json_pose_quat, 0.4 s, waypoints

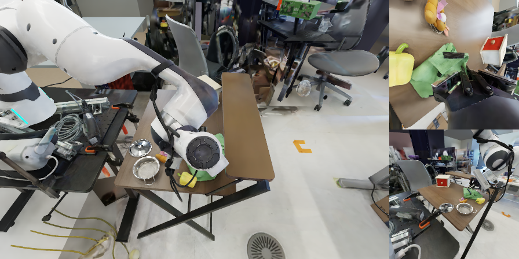R 711 -63 72, -6 67 -74, 2 74 67, 8. Camera 734 -503 613, -7 69 -72, 99 11 0
{"arm": {"position": [0.711, -0.063, 0.072], "rotation": [0.031, 0.000, -0.933, -0.358], "gripper": 0.008}}

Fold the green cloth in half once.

{"arm": {"position": [0.711, -0.062, 0.068], "rotation": [0.029, 0.005, -0.934, -0.357], "gripper": 0.000}}
